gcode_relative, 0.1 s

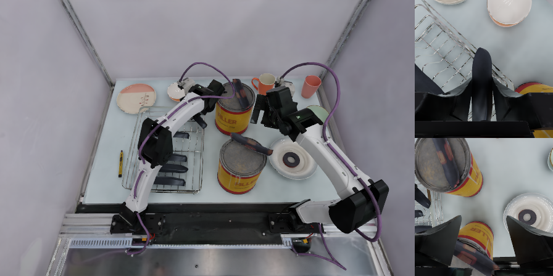R 330 -193 250, 74 0 -67, -15 -98 -16, 87. L 464 105 129, 56 51 -65, 66 -75 -2, 37. Camera -176 11 953, 52 2 -86, 0 -100 -2

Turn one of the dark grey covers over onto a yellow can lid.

T1 G91 G1 X0.9 Y6.8 Z4.1 A2.2 B0.1 C0.4 S87.4
T2 G91 G1 X-0.6 Y0.4 Z11.2 A-0.4 B-0.4 C-0.1 S24.2
